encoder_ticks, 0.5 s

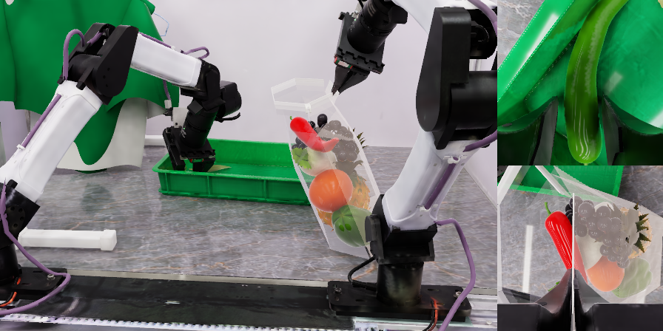R joints 11 56 72 -60 -10 19, 231 -217 281, 67 31 -67, 9 -94 -34, 1. L joints -34 138 114 -61 -31 -66, 427 92 23, 35 38 -86, 58 -81 -12, 38. Camera -733 -149 489, 93 8 -35, 9 -100 0
2170,2684,2871,1367,1937,2260,1,1667,3615,3347,1357,1694,1302,38

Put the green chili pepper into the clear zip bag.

2170,2684,2871,1367,1937,2260,0,1668,3608,3345,1360,1686,1307,39
